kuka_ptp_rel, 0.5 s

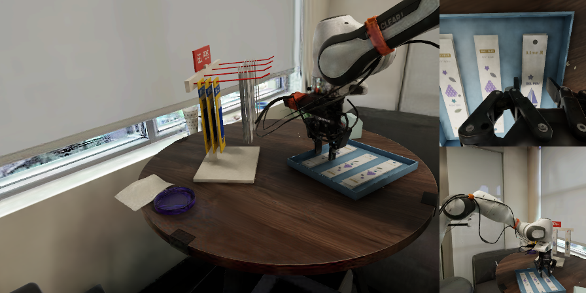R joints 6 18 -14 -104 4 122 98, 630 -79 23, 0 0 -100, 95 -30 0, 47. Camera 302 626 386, 67 -63 -39, -71 -70 -9

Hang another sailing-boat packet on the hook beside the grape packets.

PTP_REL {A1 -0.37, A2 0.58, A3 0.22, A4 0.84, A5 0.37, A6 -0.79, A7 -0.29}
GRIP(7.1)
